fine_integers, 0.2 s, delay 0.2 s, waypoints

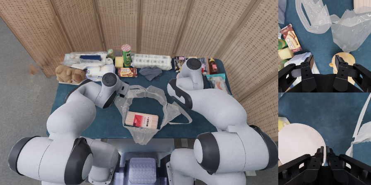R 476 -214 229, 21 -8 -98, -86 46 -22, 6. L 410 214 213, 34 7 -94, -92 24 -32, 47. Camera -83 35 1160, 46 2 -89, 9 -100 2
47592,-21432,22940,-15426,25640,-2618,564,41027,21418,21283,-17458,22095,-2349,4725

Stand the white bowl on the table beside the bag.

50170,-25311,15994,-15422,25542,-2784,0,41185,12826,21958,-16216,22595,-1201,1954
